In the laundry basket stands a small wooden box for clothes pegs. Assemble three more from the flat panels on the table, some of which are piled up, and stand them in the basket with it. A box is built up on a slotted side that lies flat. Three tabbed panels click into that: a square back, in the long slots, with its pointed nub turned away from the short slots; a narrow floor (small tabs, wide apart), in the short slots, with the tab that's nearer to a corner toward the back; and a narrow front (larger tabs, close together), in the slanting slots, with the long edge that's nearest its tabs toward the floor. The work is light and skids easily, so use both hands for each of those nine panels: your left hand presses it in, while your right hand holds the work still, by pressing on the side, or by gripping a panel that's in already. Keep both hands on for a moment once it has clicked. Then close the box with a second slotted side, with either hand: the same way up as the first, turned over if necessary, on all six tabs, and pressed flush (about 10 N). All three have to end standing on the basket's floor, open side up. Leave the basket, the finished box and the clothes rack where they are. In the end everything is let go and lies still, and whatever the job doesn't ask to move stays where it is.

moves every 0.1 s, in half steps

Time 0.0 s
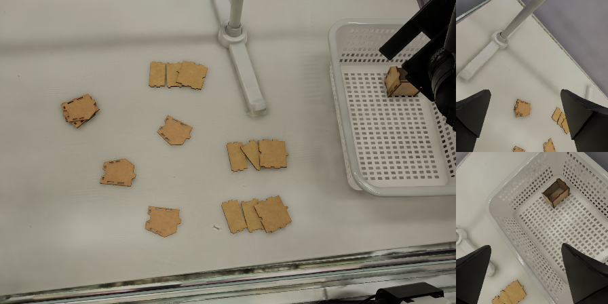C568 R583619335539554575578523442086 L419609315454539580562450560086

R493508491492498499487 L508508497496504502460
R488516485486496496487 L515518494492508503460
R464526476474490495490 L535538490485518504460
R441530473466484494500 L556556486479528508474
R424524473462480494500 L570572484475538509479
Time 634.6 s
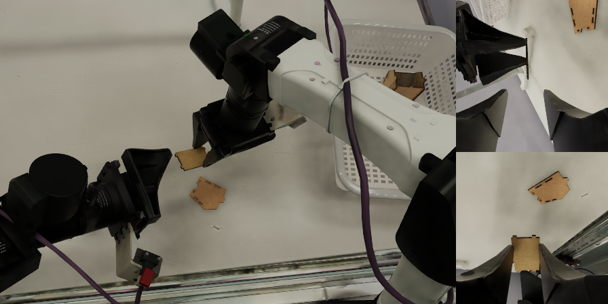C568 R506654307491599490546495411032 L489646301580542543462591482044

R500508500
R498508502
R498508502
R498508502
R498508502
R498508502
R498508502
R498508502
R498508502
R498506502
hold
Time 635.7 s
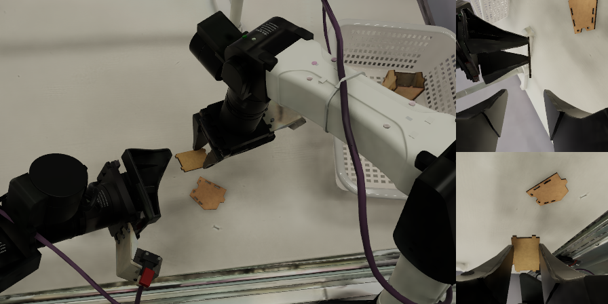C568 R506655307492599489546494411032 L489646301580542543462591482044

hold
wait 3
L502496504502498498500
L505492507502498496500
L513494511505496492500
L520494516505496491500
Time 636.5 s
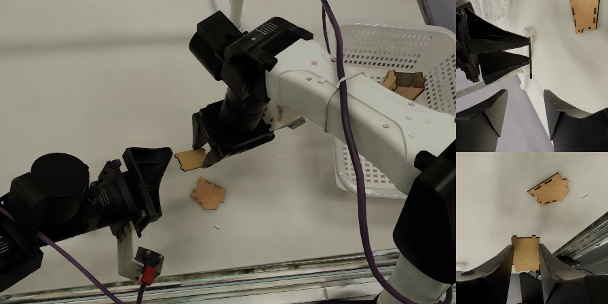C568 R506655307492599490546495411032 L489646302580542543463591481044

L528502519505496491500
L532504518505498492500
L534504518505498492500
L532502516505498494500
L528496515507500495500
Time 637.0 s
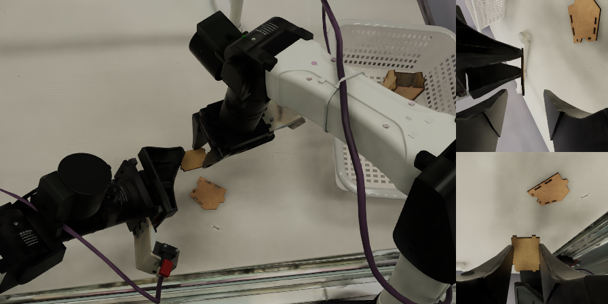C568 R506655307492599490546495411032 L494652304580542543463591479044

L525492513507500495500
L523486513507500495500
L523484511505500494500
L521482508505500494500
L519478510505500494500
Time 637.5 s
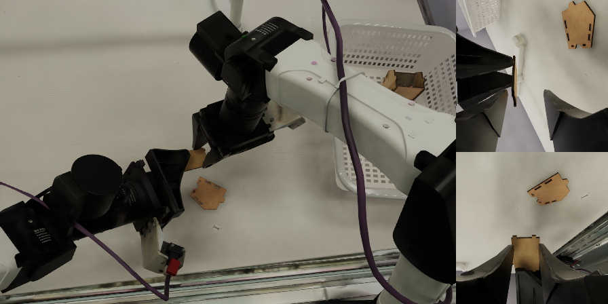C568 R506655307492599490546495411032 L496656305579543543462590478044

L517472510507500495474
L517470510507500493474
L517470510509500493477
L513480508507500495495
L511484507504500496492
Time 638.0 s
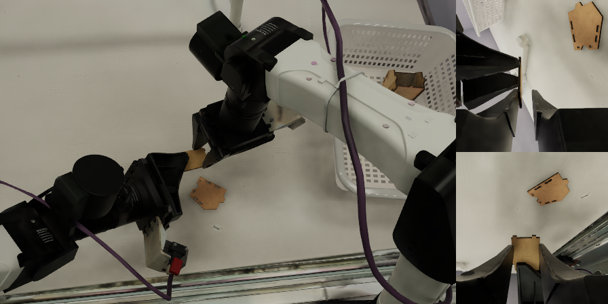C568 R506655307492599490546495411032 L497654305580541544464591480014

L509490507504500496495
L507492507502500498495
L506496505
L506496503
L504498502
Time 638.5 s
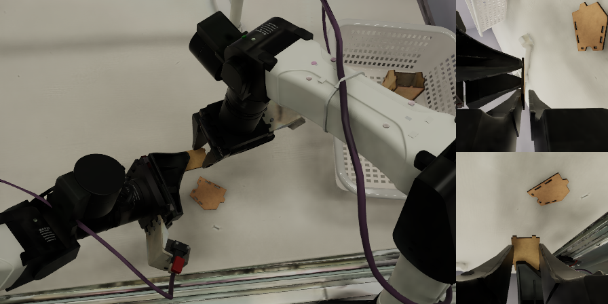C568 R506655307492599490546495411032 L497654306580540544465592481007

L504498502500500500494
L504498502500500500494
hold
hold
hold
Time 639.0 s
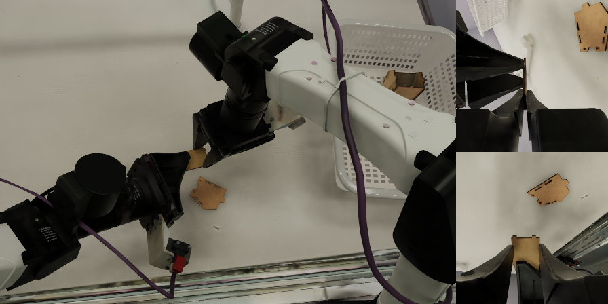C568 R506655307492599490546495411032 L498653306580540544465592481002

hold
hold
hold
R500498500500500502518
R500498500500500502518
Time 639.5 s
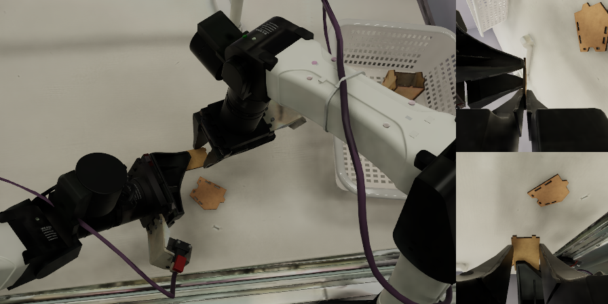C568 R506655307492599490546495411040 L498654306580540544465592481002

R500498500500500502516
hold
hold
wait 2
R502496498
R506494499500498498500
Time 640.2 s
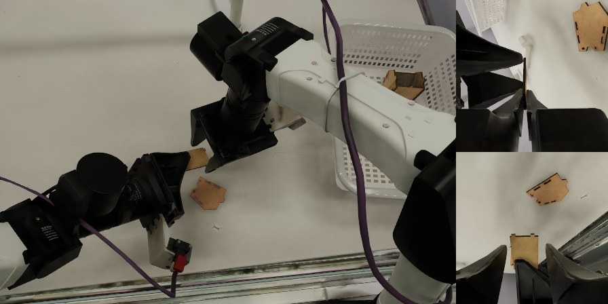C568 R506656307492599489546494411048 L498654306580541544464591480002

R510486499 L496504498496500500499
R516478502 L492510495492498501499
R522466504 L483516490481494504499
R525456509 L474522485469488505499
R520446516504496502500 L464512484459480503499
R514442520507494507500 L457502485453474503499
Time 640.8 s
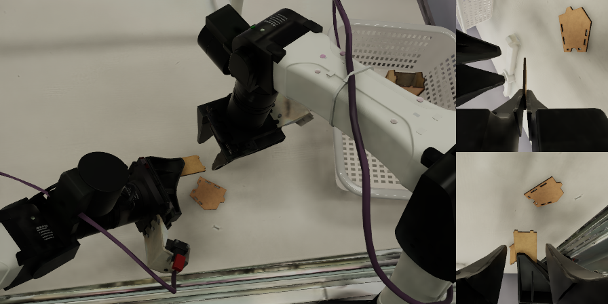C568 R509653308492599488546493411048 L495656304577548542464587467002

R502448516513484511500 L451496486451470503499
R493456511516478518500 L445500488447466504499
R482464502522468523500 L439508487445462506499
R472474499527460527500 L437510485445462506499
R469486492529454527500 L438510481445460506499
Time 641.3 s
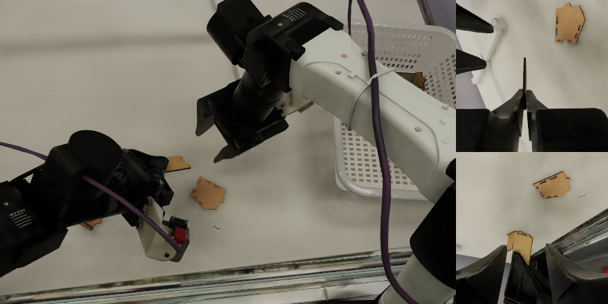C568 R508648309485599494556503417048 L490652302570557542472577442002

R465492490531452528500 L438506481447460506499
R457492489535450530500 L440504481447458506499
R451490486537448530500 L440502481449458506499
R449486488541448531500 L438502481449456508499
R449484492543450531500 L438504479449456508499
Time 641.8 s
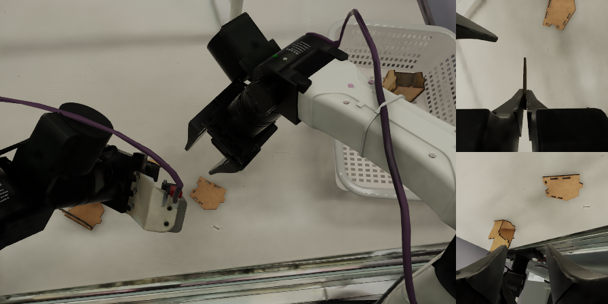C568 R504651304472596503575524439048 L481649300559570540490556417002

R449486492545450529460 L438504479451456511499
R449486492545450529460 L438508477451456511499
R446484494547452527463 L438510475450454513499
R446484494549452528491 L438508477452452513499
R446482494551454528500 L438508477454452513499
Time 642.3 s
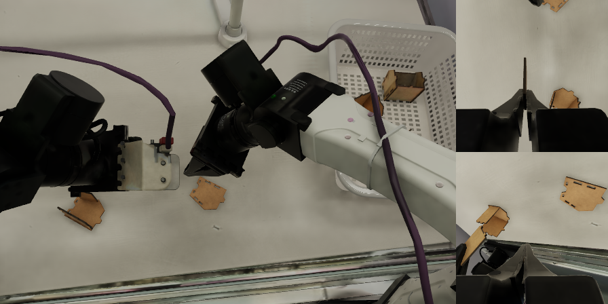C568 R499653300459590512584543467000 L473646298547581535512534407002

R446480494553454528500 L438508479454452513499
R446476496553456528500 L438512479456450515499
R444474498555456528500 L440512477456450515499
R444474498557458527500 L440514475458450515499
R444474498559458527500 L438514475460450518499
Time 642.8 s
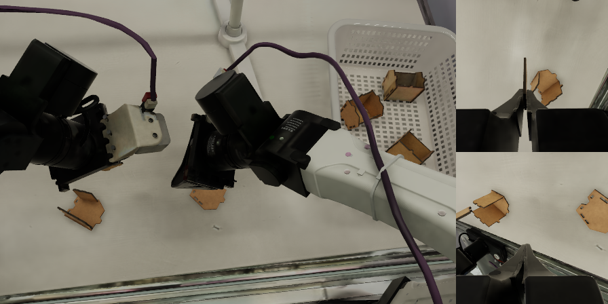C568 R494655295446582520583555500000 L465646297532591527537515408002

R444472498562460525500 L438514475462448518499
R445470502564462525500 L438514475464448520499
R443468502564464525500 L438512475466446520499
R445466504566468525500 L438512475466446520499
R445466506568470526500 L438510475467446522499
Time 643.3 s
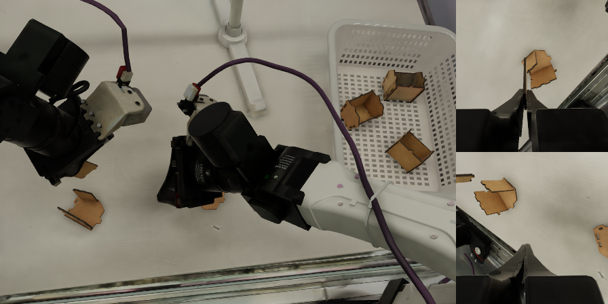C568 R489658291434570525574558534000 L458646295517597519562504422002

R445462506570472526500 L438510475467446522499
R445460506572474526500 L438510475469446525499
R445456506572476526500 L438508475471446525499
R445454506572476526500 L444512480475450523499
R445454508572478526500 L451516484479454522499
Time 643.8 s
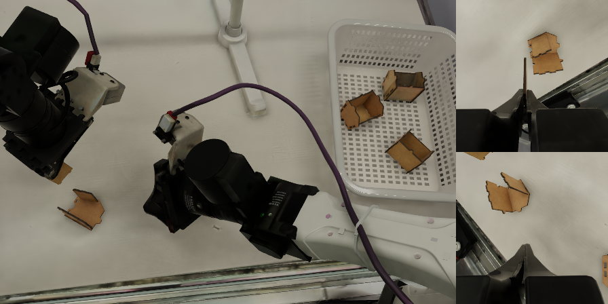C568 R484659288424557531562549562000 L451647294503600509581503442002

R445456506572480526500 L467532488486464517499
R447462504572482524500 L481544492491472511499
R450470500570484522500 L492560485491484507499
R452472501570486522500 L498580478491490507499
R452470499568488522500 L499580472489496507499
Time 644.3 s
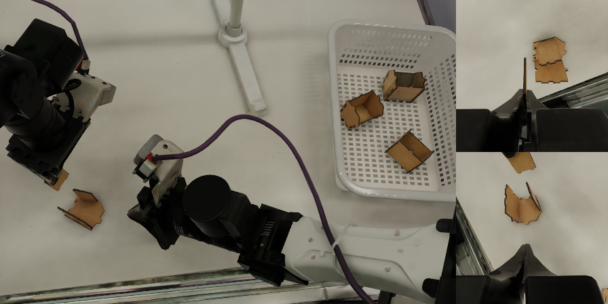C568 R478659285415540535547527584000 L449654294497600505589505455002

R452468497568490524500 L499572472489498507499
R452476499558492523500 L498548478491500505499
R452484501550494520500 L494534479491500505499
R451496511534498518500 L490522481491500505499
R448504516524500515500 L488518479491500505499
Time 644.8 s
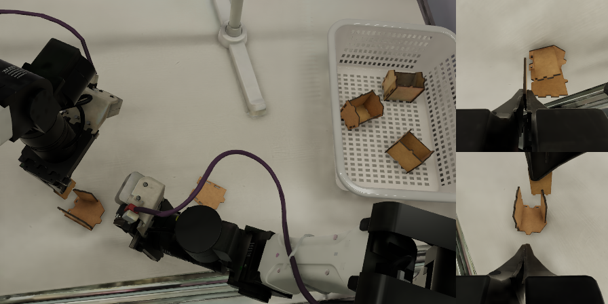C568 R472663282411528535538505592000 L451661293496600504590505456002

R456490517518502516500 L489518477491500505499
R449482522514504518500 L487518476491500507499
R449474522512504519500 L487516476489500507499
R447480524510504519500 L487514476489502507499
R456484519510504517500 L488514479491502505499
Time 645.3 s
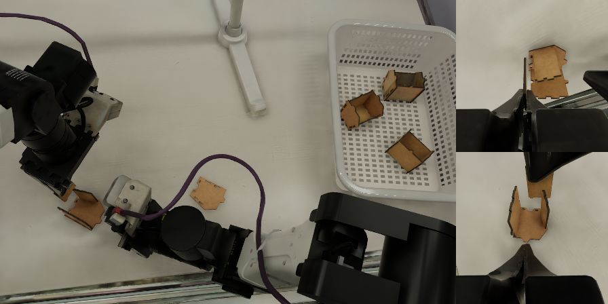C568 R466670284411527536537501593000 L450662292495600502590505456002

R464484518508504515500 L490508483494502503499
R466478518508504515500 L493504489
R464474520508504515500 L496498496
R464478520508504515500 L498498498
R468482521508504515500 L498498498
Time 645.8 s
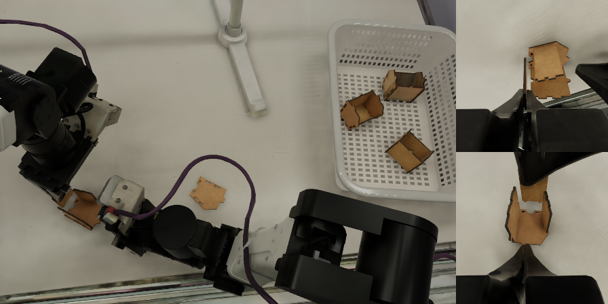C568 R464672285410526536537501593000 L450663290494600500590505456002

R472484519509504513500
R472480519507504513500
R472474517509504513500
R474468517508504515500
R478472516507504513500
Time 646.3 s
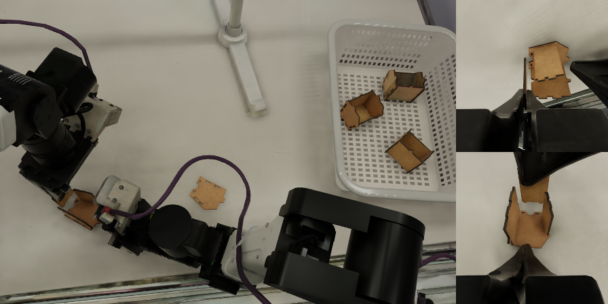C568 R463674286410526536537501593000 L450663290494600500589505456002

R480474516507504513500
R480474514507504513500
R480474514507504513500
R483476512507504513500
R489480511505504509500
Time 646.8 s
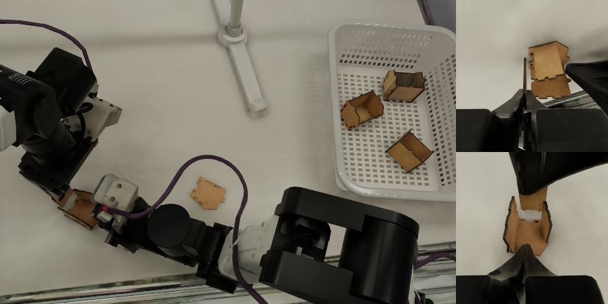C568 R461672287410522537538501592000 L450663290494600500589505455002

R493486507503502506500
R498494504
hold
hold
R502504498
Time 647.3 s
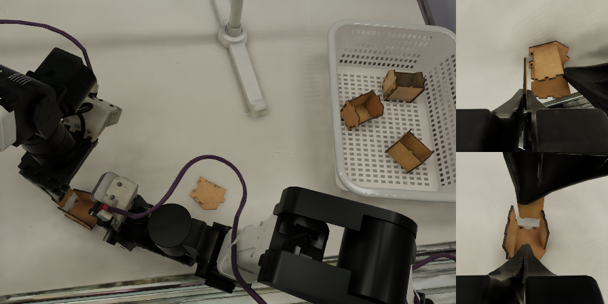C568 R460670288410519538539500592000 L450663290494600500589505455002

R502504500
R502504498
R502504498
R502504498
R502504498
R502504498
R502504498
R500506500 L502500500
R500506500 L504502500
R496514500 L506508501500498500499
R494520501502500498500 L508514499
R494528501 L510518497
R494526503502500498500 L513520495
R493510505 L514516502
R491496505 L513514506
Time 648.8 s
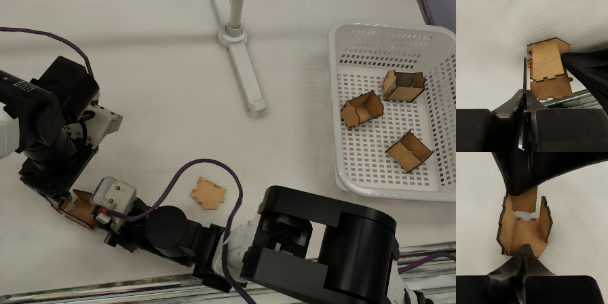C568 R460676288410522538539499592000 L449665288492600498589506455002

R496500502 L513512508502498498499
R498504502500500502500 L511510507
R500506502500502500500 L511508507
R502512500498500496500 L511508507
R504518498 L511508507
R504520500499502494500 L511508507
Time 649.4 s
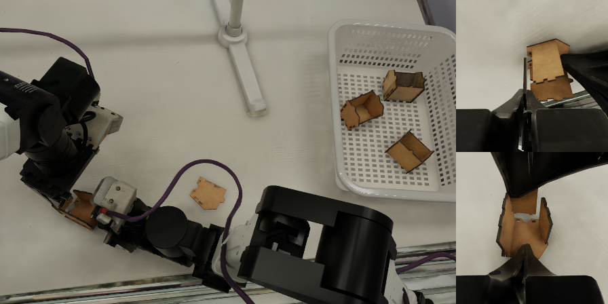C568 R459676288410521538539499592000 L449665288492600499589506455002

R506522497497500492500 L511508507
R506526497497500492500 L509508505
R508528499497502492500 L508506503
R508526499497500492500 L504504500
R508526499497502492500
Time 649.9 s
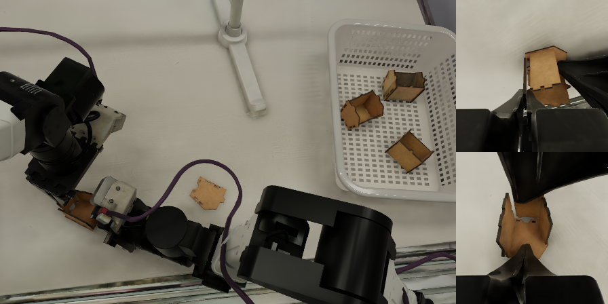C568 R459676288410521538539499592000 L451667289493600500590506456002

R508526499497502492500
R508526497497500492500
R508526499497502492500
R508526501497502492500
R508526499497500492500
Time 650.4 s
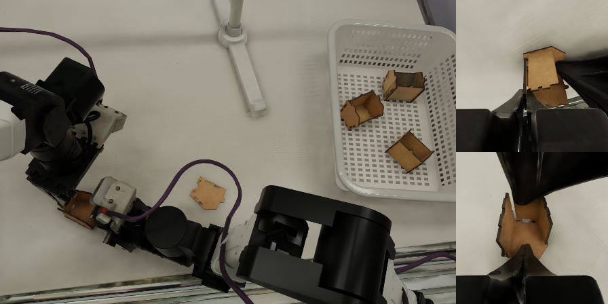C568 R459676288410521538539499592000 L451667289493600500590506456002

R510524499497502492500
R510524497497500492500
R511524495497500492500
R510524499497500492500
R510524497497500492500
R510524497497500492500
R509520495497500492500
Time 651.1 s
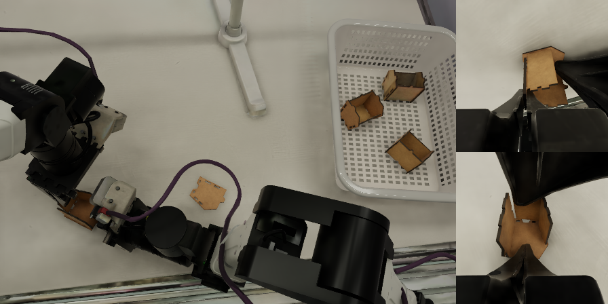C568 R459676288410521538539499592000 L451667289493600500590506456002

R508520497497500492500
R508520497497500492500
R508520497497500492500
R508520497497500492500
R508520497497500492500
R508520497497500492500
R508518497497500492500
R508518497497500492500
R508518497497500492500
R508520497497500492500
R508520497497500492500 L500502502500498500499
R508518497497500492500 L500504500502496500499
R508520497497500492500 L500508498502494500499
R508518497497500492500 L498508496
R508520497497500492500 L500508498502494500499
R508518497497500492500 L498504498
R508518497497500492500 L498504498
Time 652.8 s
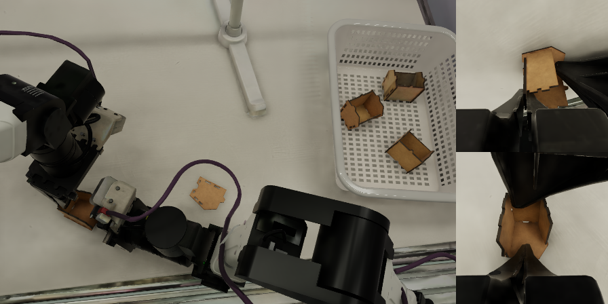C568 R459676288410521538539499592000 L451668288493600499590506457002

R508518497497500492500 L500506498
R508520497497500492500 L500506500
R508520497497500492500 L500512500
R508518499497500492500 L500518500
R508518497497500492500 L502524502
R508518497497500492500 L502530502
R508520497497500492500 L503542506
R508520497497500492500 L505554509502498498499
R508518497497500492500 L504568504502498500499
R508518497497500492500 L502580502500498500499
R508518497497500492500 L502580502500498500499
R508520497497500492500 L500500500500500500498
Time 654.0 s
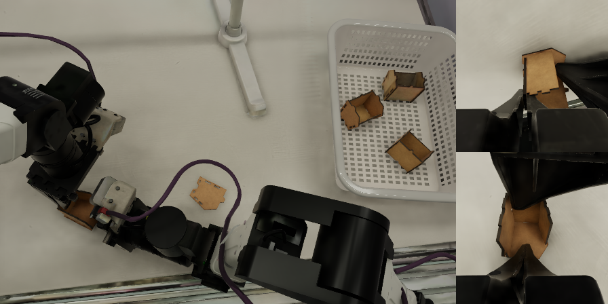C568 R459676288410521538539499592000 L451668288493600499590506458003

R508520497497500492500 L500500500500500500498
R508520497497500492500 L505486511
R508518497497500492500 L503494506
R508520497497500492500 L503494506
R508520499497500492500 L503494508
R508518499497500492500 L503494508
R508520497497500492500 L503494508
R509520495497500492500 L503494508
R508518497497500492500 L503494506
R508518497497500492500 L503494506
R508520499497500492500 L503496506
R508520497497500492500 L503496506
R504508498498500496500 L503496506
R500498498500500500500 L503496506
R494484501501500506500 L503496506
R487468505505500513500 L503496506
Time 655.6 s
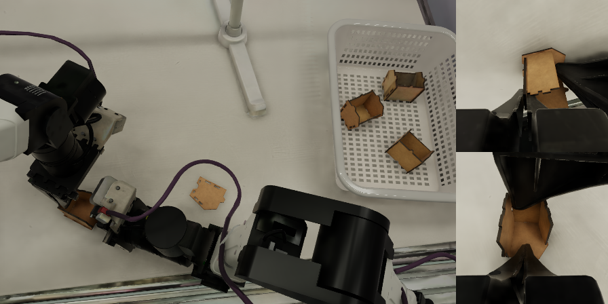C568 R459676288410521539539499592000 L451668288493600499590506457003

R487464505505500513500 L502496504
R483460504504500515500 L502496504
R484462502504498515500
R484462502504498515500
R486464500503496512500
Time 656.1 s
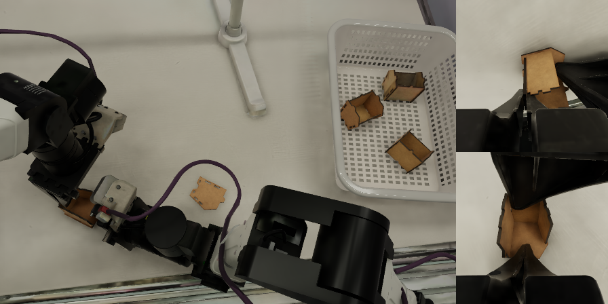C568 R459676289411521540541499591000 L451668289493600499590506457002

R486466498503496510500
R494456495503496510500
R501446490503496508500
R516428486501498508500
R528408481501498506500
R537394478501498508500 L496502500502500502521
R531374477504498515500 L494504495500500502521
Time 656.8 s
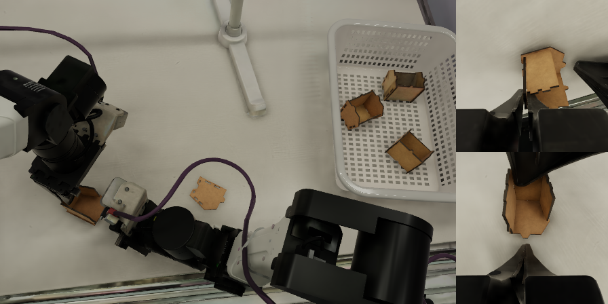C568 R468676286414533539540497591000 L452667290495600500590505458013

R520360480504498519500 L493506491498500504518
R514354481504496521500 L493506491
R517376488499498510500 L490498485496500504500
R525404491492498499500 L489490477491500505500
R530428499487500489500 L489468477491500505500
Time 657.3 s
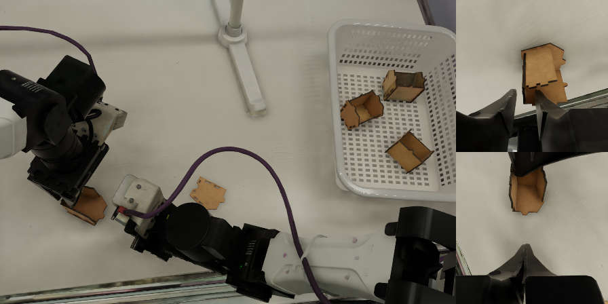C568 R478668282419545537540496592000 L452666289494600499590505458022

R529438509484500484500 L491450477491500505500
R522436521484502484540 L498434502500500498500
R515430526483502486540 L504424523511500493500
R513432524484502484540 L503432545524496485500
R511434523484500484533 L501440559532494479500
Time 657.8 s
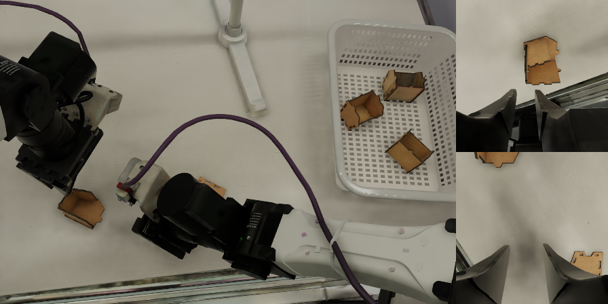C568 R490671284437571532542497590041 L452656291496600504591506458022

R511436523486500482529 L494450570537492474500
R511442525486500482517 L495454580542494470500
R511454525486498480500 L502456591548496465500
R513464528487498476500 L505454597552498464500
R515466528487496476500 L507452599555500462500
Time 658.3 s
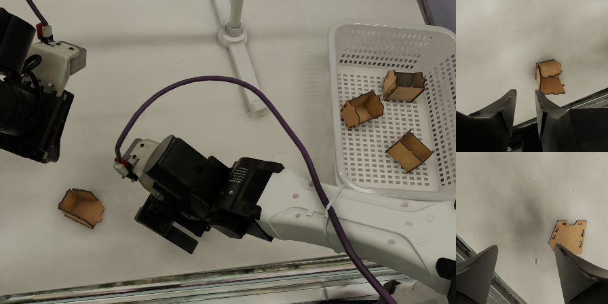C568 R501670287463591521546498589070 L449646304510595531595500467022

R513462532489496477500 L505456597553502462500
R512462534488496479500 L505460595553504462500
R512464536489496477500 L505460595553506462500
R514470538491498477500 L504456593555508462500
R510472537492498479500 L504452591552510464500
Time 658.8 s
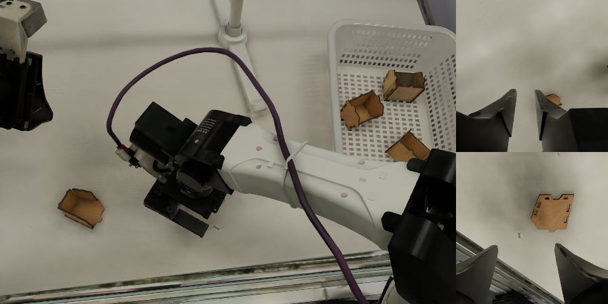C568 R510669290491599507545498589070 L446640317526580555595490470022

R500472534497498490500 L506460573544510471500
R489478543503498494500 L505466563537510476500
R479484548506498501500 L504476551532510481500
R468486551509498507500 L501482540526508485500
R464494548513498511500 L500488532519506490500
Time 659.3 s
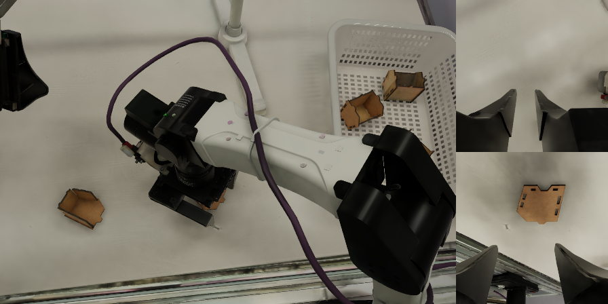C568 R514671292508600499545498589070 L444636325534567566593484468022

R461494542514498516500 L503490525515506492500
R457494541516498520500 L504494521513506493500
R453494543516498522500 L502498518511506495500
R451494545515500524500 L502500516511506495500
R453494543517500524500 L502502514509506495500
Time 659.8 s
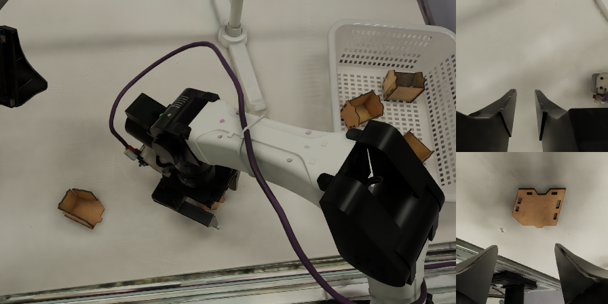C568 R516673292512599497545498589070 L444636326535565567593483467022

R453496541517500524500 L502502514508506497500
R451490541517500526500 L504500515508504497500
R451490539517500526500 L505500513508504497500
R451490539517500524500 L503500510506504499500
R451490539517498524500 L501500508
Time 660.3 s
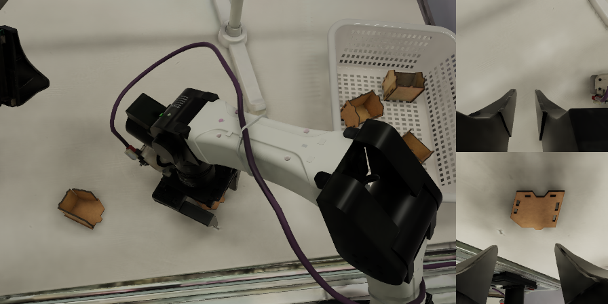C568 R516674293512599497545498589070 L445636327538562569592483465022

R451488539517498524500 L499500506
R451488539517500526500 L500504502
R454486537517500524500
R458486534516500522500
R465484528512500519500
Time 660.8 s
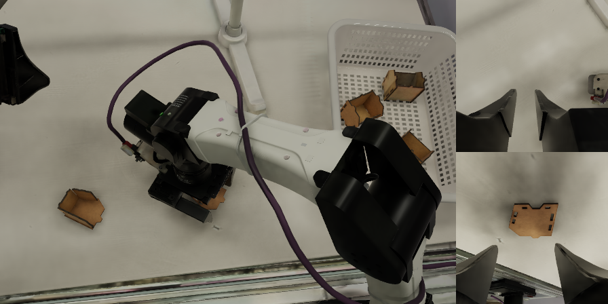C568 R513675295507600500545497589070 L445636328538561569592483464022

R471482521510500515500
R483484512507500511500
R491486505503500506500
R498492500
hold
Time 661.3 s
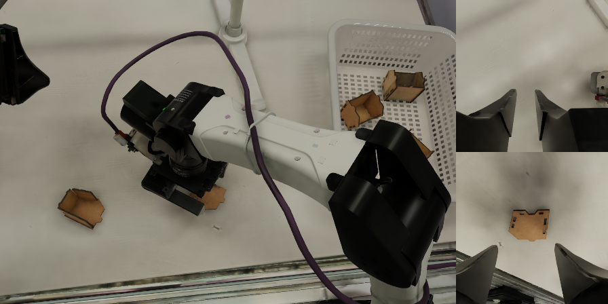C568 R509672298501600505545496589070 L445636328538561569592483464022

R502504496
R502504496
R502504496
R502504496
R502504496
R502504496
R504504496
R504504496
R502508498
R500510500500500500500
R500518502
R502524504
R504532502
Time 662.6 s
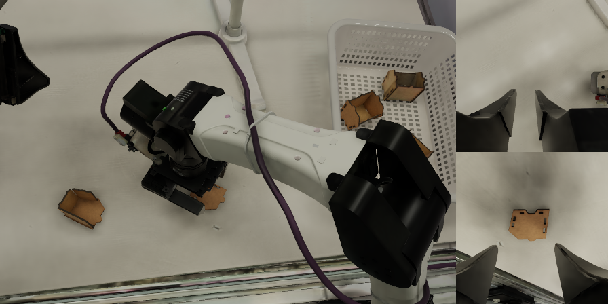C568 R509672298500600505545496589070 L445636328538561569592483464022

R506540501
R508542497
R508540497
R508542497
R509540495498498496500
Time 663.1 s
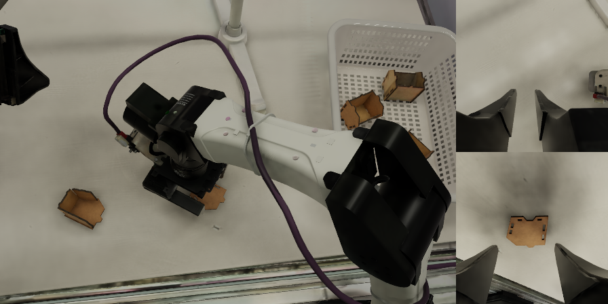C568 R509675298500600505545495589070 L445636328538562569592483465022

R511540493497498494500
R511538493497498494500
R511534493496500496500
R511532493
R509528493496500496494
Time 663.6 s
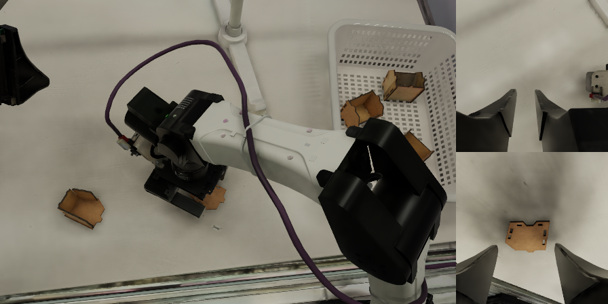C568 R510677298500600505545496589069 L445636328538562569592483465022

R509526495496500496494
R509526495496500496495
R509526495
R509522495
R507514495
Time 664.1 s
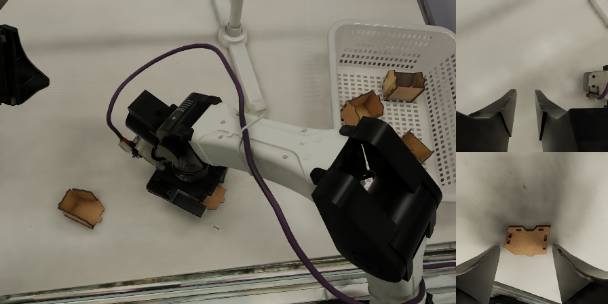C568 R510679298501600504544496589065 L445636328538562569592483465022

R504510496
R504510496
R504510496
R504510496
R504510496
R504510496
R504510496
R504510496
R504510496
R504510496
R504510496
R504510496
R504510496
R504510496
R504510496
R504510496500500498493
R504510496500500498493
R504510496498500498492
R505510494498500498495
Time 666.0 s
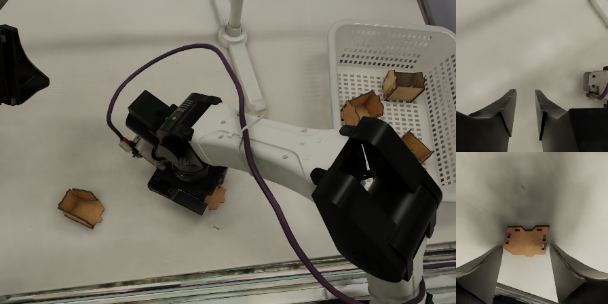C568 R510679298502600505544495589057 L445636328538562569592483465022

R503510494498500498493
R505510494498500498495
R505510494498500498487
R505510494498500498489
R505510494498500498491
